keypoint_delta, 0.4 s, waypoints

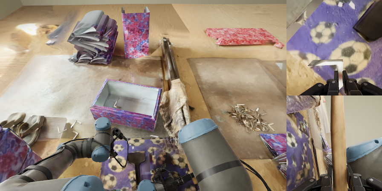R 261 857 229, 93 0 36, 6 -98 -16, 28. L -201 924 356, 0 99 -10, 75 -7 -65, 11. Camera 1005, 0 73 68, 100 0 0

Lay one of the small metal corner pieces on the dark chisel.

R500500500502473496499527505 L540508512483500496515500492
